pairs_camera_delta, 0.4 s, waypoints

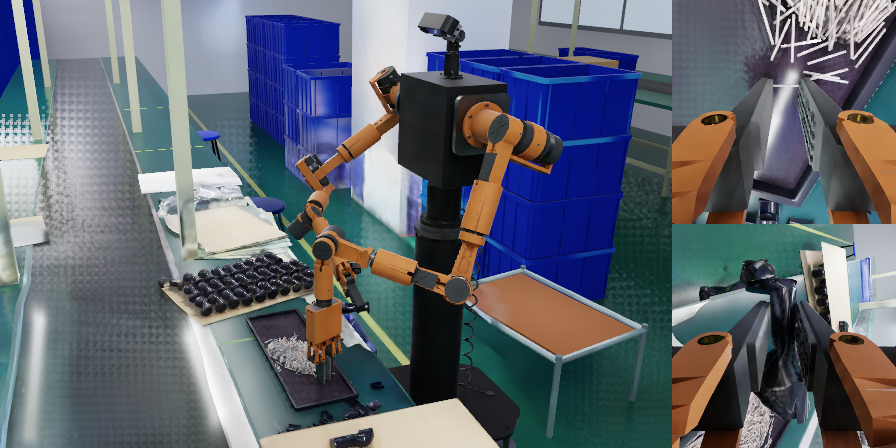R 59 205 1755, 37 72 -59, -5 -61 -79, 16. L -27 361 1631, 0 94 35, 73 -24 64, 17. Camera 915, 0 -94 -34

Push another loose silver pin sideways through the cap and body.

R: position x=-1 y=+2 z=+2 rotation rx=+0.0 ry=-0.2 rz=+0.2 grip=-16 | L: position x=+1 y=-26 z=-9 grip=-4
